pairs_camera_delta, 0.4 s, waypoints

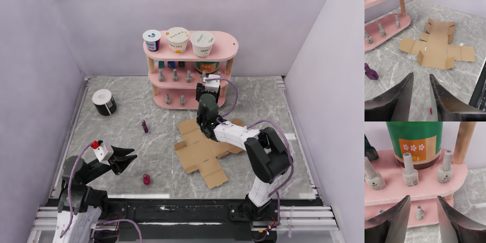R 113 -150 963, 16 -85 51, 99 13 -9, 41. L -182 114 807, 82 -48 31, 57 68 -46, 25. Camera 966, 0 -54 -84

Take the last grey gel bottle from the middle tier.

R: position x=-51 y=-7 z=+8 rotation rx=-0.1 ry=+10.0 rz=+13.9 grip=-1 | L: position x=+0 y=-1 z=+2 rotation rx=-0.2 ry=-0.6 rz=-0.3 grip=+1
